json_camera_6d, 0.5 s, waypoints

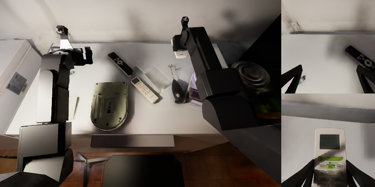R 202 -247 660, -6 -10 99, 99 -9 5, 53. L -270 -181 552, -1 -49 87, 100 0 1, 99. Base. Camera 530, 0 -51 -86
{"right": {"position": [0.202, -0.247, 0.660], "rotation": [-0.084, -0.990, -0.109, 0.995, -0.089, 0.046], "gripper": 0.053}, "left": {"position": [-0.270, -0.181, 0.552], "rotation": [0.006, -0.871, -0.490, 1.000, 0.002, 0.010], "gripper": 0.099}, "base": [0.000, 0.000, 0.000]}

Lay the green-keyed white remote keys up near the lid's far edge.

{"right": {"position": [0.222, -0.221, 0.718], "rotation": [-0.007, -0.996, -0.085, 1.000, -0.006, -0.002], "gripper": 0.040}, "left": {"position": [-0.270, -0.181, 0.552], "rotation": [0.008, -0.872, -0.490, 1.000, 0.003, 0.011], "gripper": 0.099}, "base": [0.000, 0.000, 0.000]}
